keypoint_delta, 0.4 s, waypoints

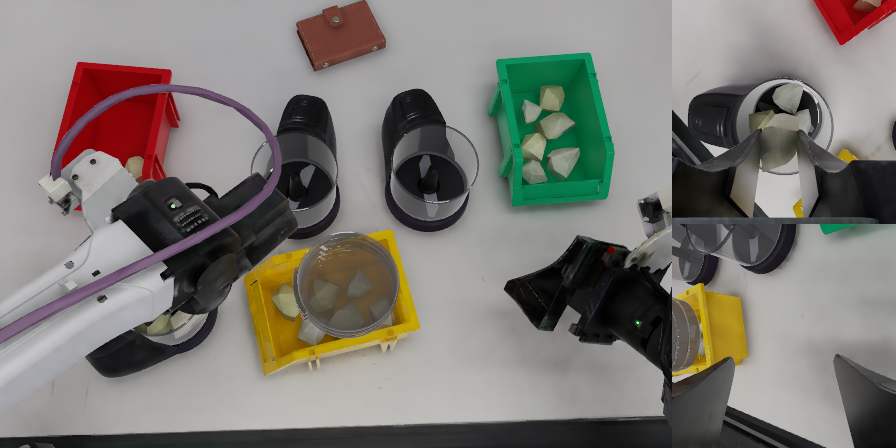R 223 763 220, -44 56 70, 82 56 7, 85. L -198 723 223, -57 73 38, 63 8 77, 29. Camera 868, 0 93 36, 100 0 0

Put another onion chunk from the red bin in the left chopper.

R500500500500500500500500500 L490507497484491496491488502
